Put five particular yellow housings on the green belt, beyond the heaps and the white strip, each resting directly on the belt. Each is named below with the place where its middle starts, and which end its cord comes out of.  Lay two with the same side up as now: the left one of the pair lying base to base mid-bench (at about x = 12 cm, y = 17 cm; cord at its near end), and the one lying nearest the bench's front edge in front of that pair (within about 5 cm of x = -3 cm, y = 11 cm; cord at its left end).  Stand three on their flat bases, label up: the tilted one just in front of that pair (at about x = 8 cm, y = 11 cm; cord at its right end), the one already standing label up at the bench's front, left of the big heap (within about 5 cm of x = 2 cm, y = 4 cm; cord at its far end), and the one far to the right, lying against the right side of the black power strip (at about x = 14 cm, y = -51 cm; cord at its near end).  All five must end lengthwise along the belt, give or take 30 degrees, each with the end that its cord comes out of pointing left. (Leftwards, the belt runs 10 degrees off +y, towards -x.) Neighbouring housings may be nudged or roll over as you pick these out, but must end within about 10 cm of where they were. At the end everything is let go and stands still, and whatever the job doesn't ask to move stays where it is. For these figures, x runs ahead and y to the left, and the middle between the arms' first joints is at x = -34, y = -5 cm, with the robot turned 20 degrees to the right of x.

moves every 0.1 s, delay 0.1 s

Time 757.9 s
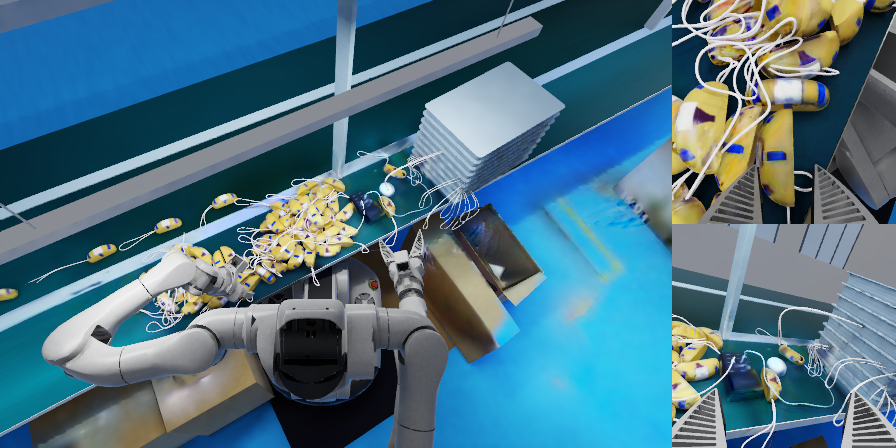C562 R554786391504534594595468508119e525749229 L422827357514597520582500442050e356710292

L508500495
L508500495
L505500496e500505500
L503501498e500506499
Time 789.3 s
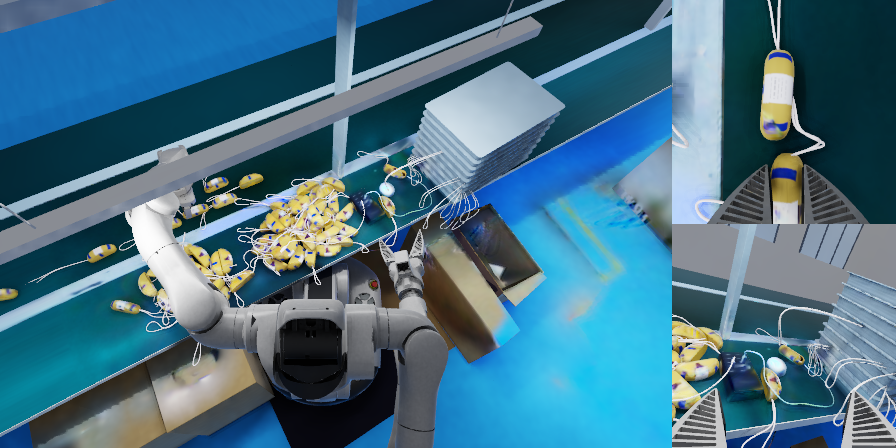C562 R554786391504534594595468508119e525749229 L358829438482598501455491589032e397696371

L500500500500500500510
hold
hold
hold
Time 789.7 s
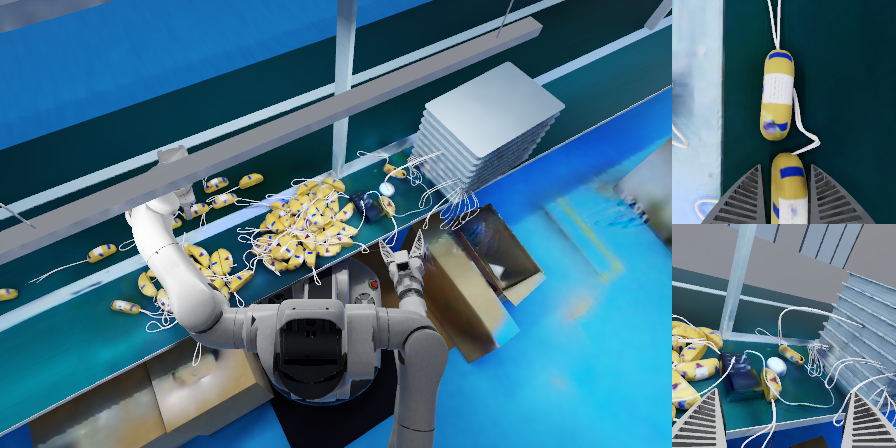C562 R554786391504534594595468508119e525749229 L358829438482598501455491589043e397694371

hold
L501489500
L502477500
L504468495502493500500
L506465491503488500500
L514468482504477498494
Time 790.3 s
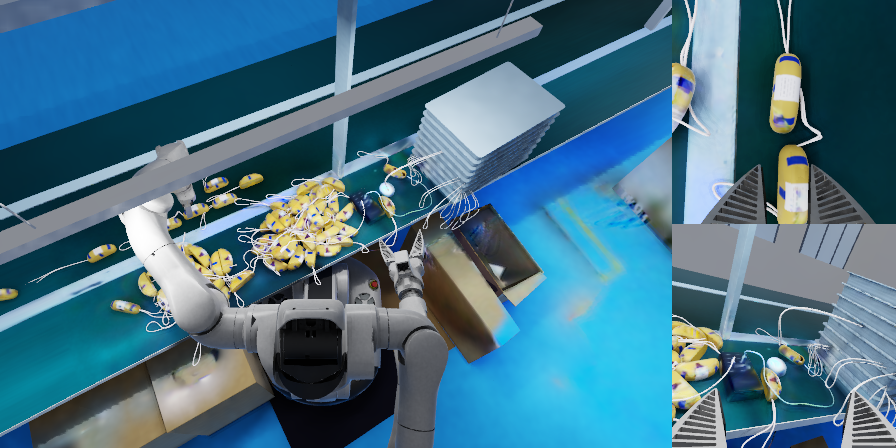C562 R554786391504534594595468508119e525749229 L361821436483599500451491587043e395689368

L519473475506469497494
L522482465506461496489
L524488458505455495493
L522499451503453495489e467501471
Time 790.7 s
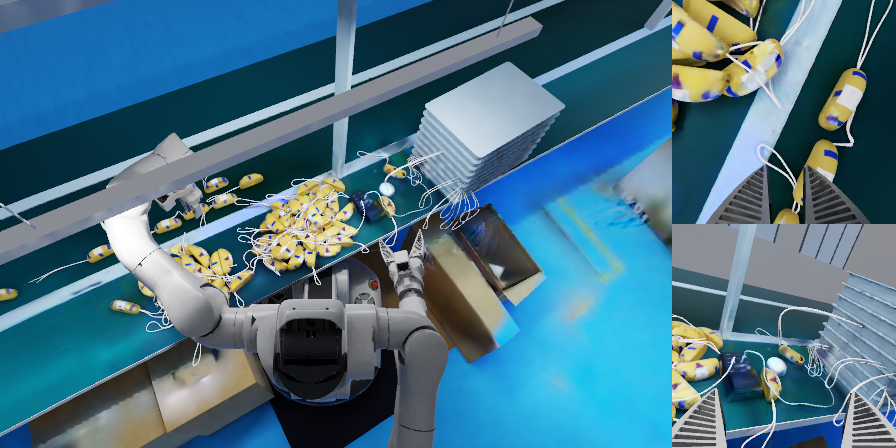C562 R554786391504534594595468508119e525749229 L372812428490599503417490554031e387679360

L525507446501450495493
L530508447501447495491e466502462
L533510443501442494495e461505453
L531508446499445494494e462506452
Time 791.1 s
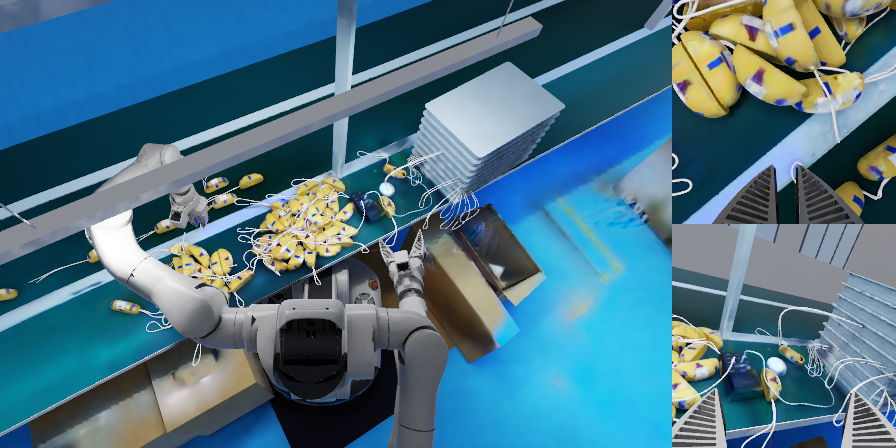C562 R554786391504534594595468508119e525749229 L379815417495600504401494515017e378680352

L526506447497450495500e466509454
L517503458496465496500e476508466
L508499479497483498500e488504482
L502497498500496500500
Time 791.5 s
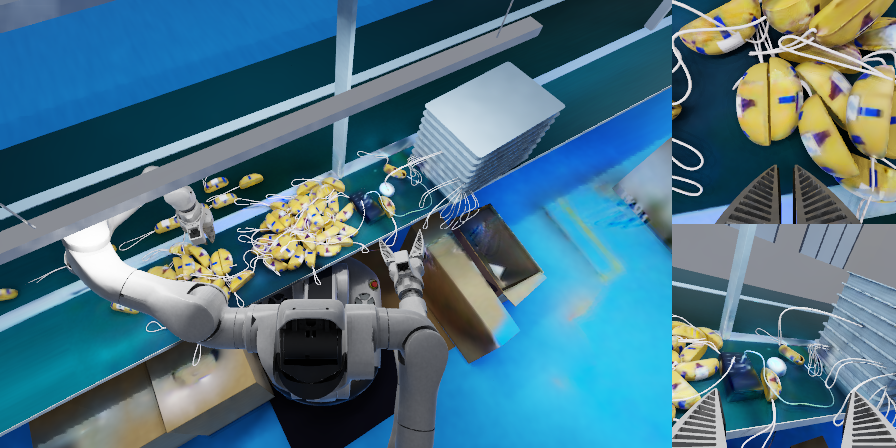C562 R554786391504534594595468508119e525749229 L386818402499600501405500469013e369682341

L499499500
L499501498
L498500499
L498500499
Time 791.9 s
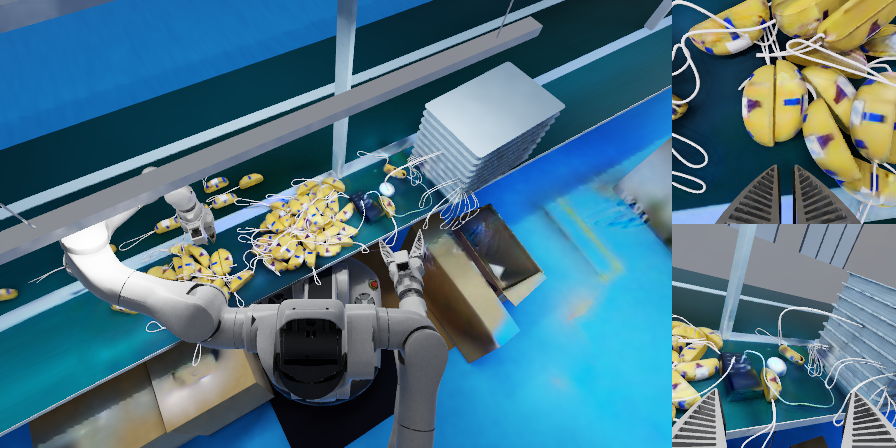C562 R554786391504534594595468508119e525749229 L386817402499600501406500467013e368683340

L498500499
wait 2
L498511497
L498521495500502500500
L500530493
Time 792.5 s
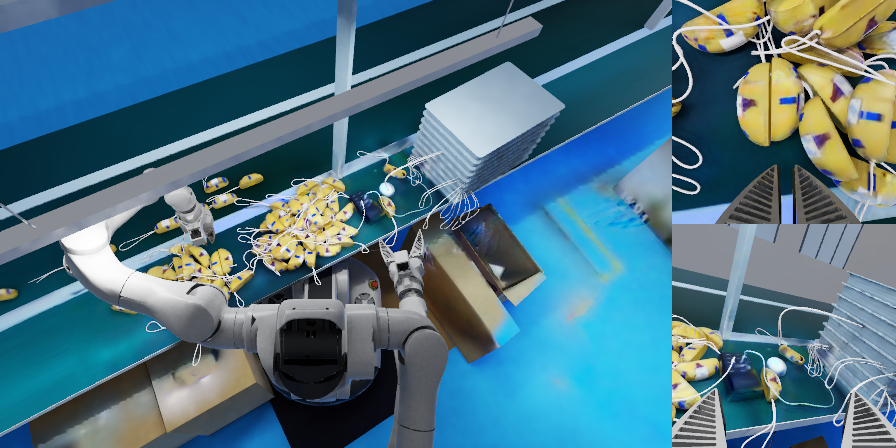C562 R554786391504534594595468508119e525749229 L385819402498600502405499468013e368683340

L501532493
L501526495
L502520495
L503512496
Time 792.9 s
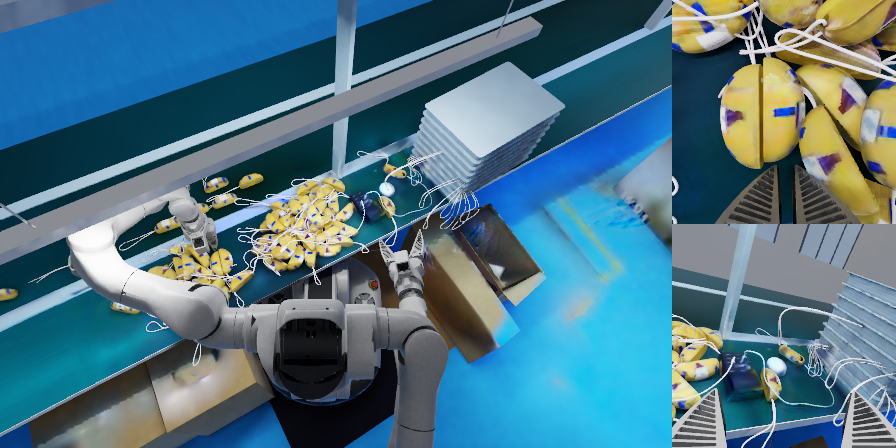C562 R554786391504534594595468508119e525749229 L385830400499600501405499468013e368687343

L505507496
L507503497500501500518
L507502498500501500518
L507502497500502500518
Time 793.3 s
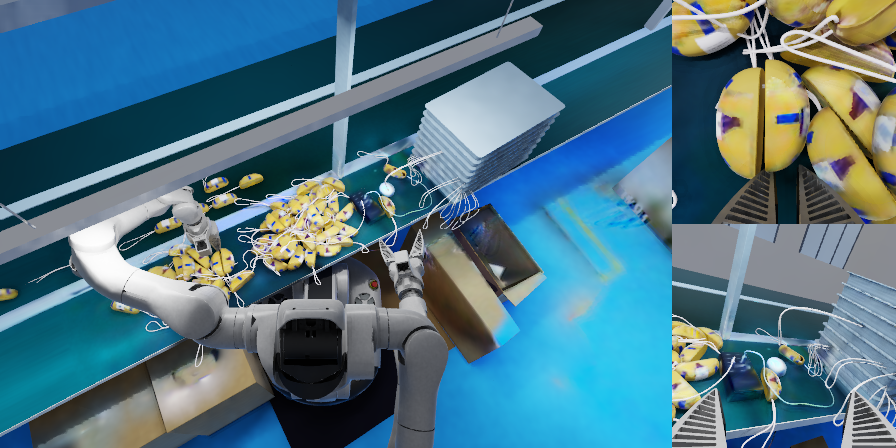C562 R554786391504534594595468508119e525749229 L387832399499600501405500469024e368688343

L507501496500503500510
L511501495500511500505
L514500496500519500500
L522500495499527499500
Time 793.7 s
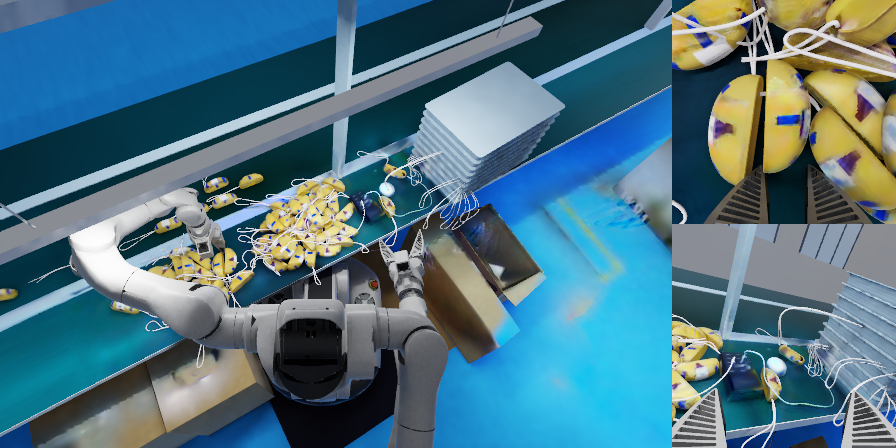C562 R554786391504534594595468508119e525749229 L390832398498600502402499480037e369688344

L524501494498532499500
L520501492498528500500
L515501490498523500500
L507501493499510499510
